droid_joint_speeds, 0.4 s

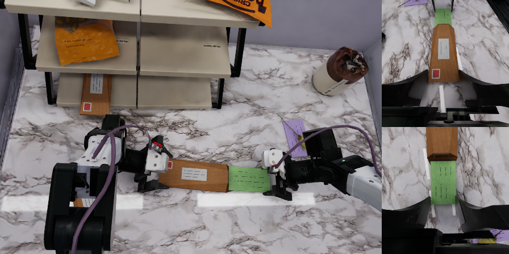R joints 15 103 56 -26 -40 -65, 307 -131 27, 4 69 -73, 100 -8 -2, 67. L joints -3 125 69 -44 71 100, 330 143 18, -11 -94 -32, -99 11 0, 80. Camera 144 210 858, 35 -15 -92, -3 -99 15

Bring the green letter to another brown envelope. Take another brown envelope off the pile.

[0.07, 0.03, 0.01, 0.07, 0.02, 0.09, 0.46, 0.00, 0.00, 0.00, -0.01, 0.00, 0.00, 0.36]
